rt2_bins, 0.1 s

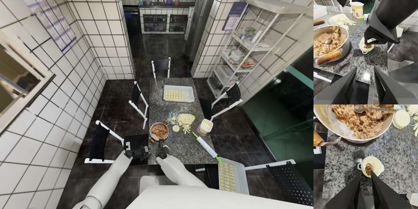R 371 -2 80, 45 -9 -89, 8 -99 14, 24. L 349 112 90, 22 -82 -53, -96 -27 1, 44. Base. Camera 159 61 1050, 59 0 -80, 0 -100 1

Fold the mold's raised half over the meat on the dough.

0 129 128 131 129 128 143 184 128 128 128 128 128 128 133 128 128 128
